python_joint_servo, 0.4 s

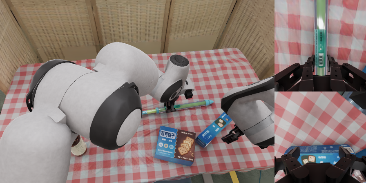R joints -14 -7 -13 -169 36 165 39, 296 -412 84, 17 11 -98, -55 84 0, 85. L joints -34 40 -8 -105 9 144 -7, 477 -185 29, 0 0 -100, -100 -8 0, 25. Camera 13 18 837, 58 -7 -81, -11 -99 1
right.servo_j([-0.252, -0.121, -0.234, -2.952, 0.632, 2.884, 0.679])
right.gripper.move(0.085)
left.servo_j([-0.600, 0.691, -0.142, -1.829, 0.157, 2.512, -0.130])
left.gripper.move(0.025)

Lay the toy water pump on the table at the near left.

right.servo_j([-0.253, -0.121, -0.234, -2.952, 0.632, 2.884, 0.679])
left.servo_j([-0.573, 0.536, -0.178, -1.850, 0.132, 2.378, -0.115])
left.gripper.move(0.000)
